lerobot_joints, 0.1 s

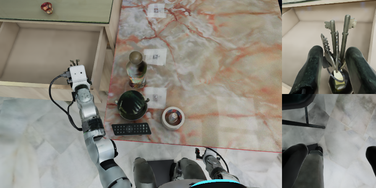R joints -11 -2 -15 75 3 -6 -1, 168 -212 115, 44 -14 -89, -22 -97 5, 78. L joints -59 40 -7 62 -18 12 1, 487 367 479, 90 34 -26, 28 -93 -25, 28. Camera 102 111 1132, 37 0 -93, -5 -100 -2
{"right_j1.pos": -11.1, "right_j2.pos": -1.5, "right_j3.pos": -14.8, "right_j4.pos": 75.3, "right_j5.pos": 2.5, "right_j6.pos": -6.2, "right_j7.pos": -0.8, "right_grip.pos": 100, "left_j1.pos": -58.7, "left_j2.pos": 39.6, "left_j3.pos": -7.2, "left_j4.pos": 61.6, "left_j5.pos": -18.0, "left_j6.pos": 12.5, "left_j7.pos": 0.6, "left_grip.pos": 36}

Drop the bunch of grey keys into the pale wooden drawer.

{"right_j1.pos": -11.1, "right_j2.pos": -1.5, "right_j3.pos": -14.8, "right_j4.pos": 75.3, "right_j5.pos": 2.5, "right_j6.pos": -6.2, "right_j7.pos": -0.8, "right_grip.pos": 100, "left_j1.pos": -57.8, "left_j2.pos": 38.7, "left_j3.pos": -5.1, "left_j4.pos": 64.4, "left_j5.pos": -18.7, "left_j6.pos": 6.0, "left_j7.pos": 2.5, "left_grip.pos": 0}
